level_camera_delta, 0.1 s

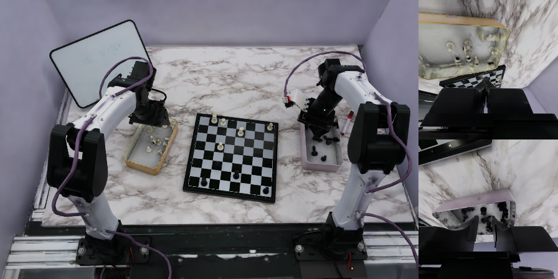R 356 900 535, -18 98 -2, 31 7 95, 36. L -135 858 533, 11 96 25, 20 -27 94, 0. Camera 953, 1 88 48, 100 -1 0

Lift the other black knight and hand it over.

R497513497495499500501 L500500500
